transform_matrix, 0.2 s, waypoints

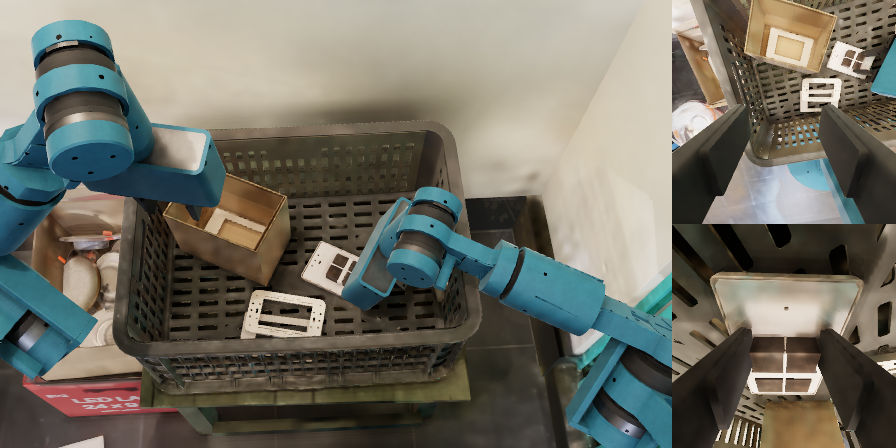R 502 -34 576, 13 26 -96, -88 48 1, 40. L 478 189 863, 13 -3 -99, -20 -98 0, 46. Camera 90 22 1542, 46 -2 -89, -5 -100 0
right matrix: -0.465 -0.875 0.134 0.502 -0.836 0.484 0.258 -0.034 -0.291 0.008 -0.957 0.576; gripper: 0.040
left matrix: 0.971 -0.202 0.128 0.478 -0.200 -0.979 -0.030 0.189 0.132 0.003 -0.991 0.863; gripper: 0.046

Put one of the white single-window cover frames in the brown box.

right matrix: -0.464 -0.876 0.134 0.502 -0.837 0.483 0.259 -0.034 -0.292 0.008 -0.956 0.575; gripper: 0.055
left matrix: 0.971 -0.203 0.128 0.478 -0.201 -0.979 -0.029 0.189 0.131 0.003 -0.991 0.863
